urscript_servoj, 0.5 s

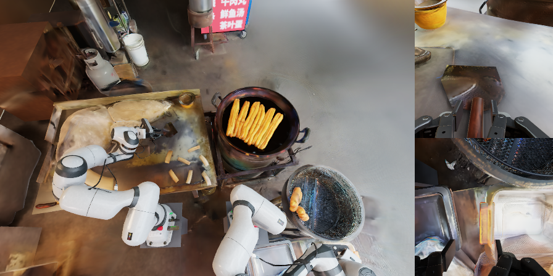R joints -40 -72 -94 -146 -85 114 -71, -244 -617 228, 1 -12 -99, -6 -99 12, 57. L joints -101 -65 124 -124 6 162 95, 587 304 158, 37 -65 -66, -87 -50 0, 42. Camera -80 -31 1335, 46 -1 -89, -3 -100 0
servoj([-0.6897, -1.2485, -1.6410, -2.5495, -1.4784, 1.9874, -1.2392]) # right
rq_move(92) # right
servoj([-1.7630, -1.1307, 2.1720, -2.1685, 0.1055, 2.8261, 1.6606]) # left
rq_move(135) # left

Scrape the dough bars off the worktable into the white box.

servoj([-0.6721, -1.2445, -1.6531, -2.5351, -1.4977, 2.0046, -1.2482]) # right
rq_move(91) # right
servoj([-1.7582, -1.1235, 2.1708, -2.1744, 0.1061, 2.8235, 1.6578]) # left
rq_move(134) # left
